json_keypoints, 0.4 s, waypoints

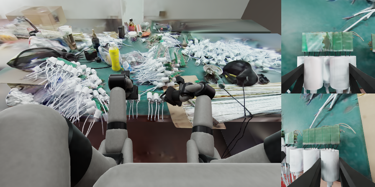R 571 -62 76, 52 52 -68, -3 -78 -62, 26. L 582 117 82, 53 -17 -83, -6 -98 16, 62. Base. Camera 64 60 623, 70 0 -71, 0 -100 0
{"right": {"points": [509.0, -123.9, 158.0, 571.9, -43.6, 90.7, 570.3, -79.7, 62.0]}, "left": {"points": [518.0, 137.0, 181.5, 579.8, 76.4, 88.8, 584.4, 157.1, 75.4]}, "base": [0.0, 0.0, 0.000]}

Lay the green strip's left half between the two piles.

{"right": {"points": [536.8, -183.3, 174.5, 587.6, -114.3, 89.9, 588.9, -131.2, 79.3]}, "left": {"points": [574.0, 150.8, 178.5, 636.9, 122.2, 78.3, 638.3, 163.9, 75.9]}, "base": [-0.2, 0.0, 0.000]}
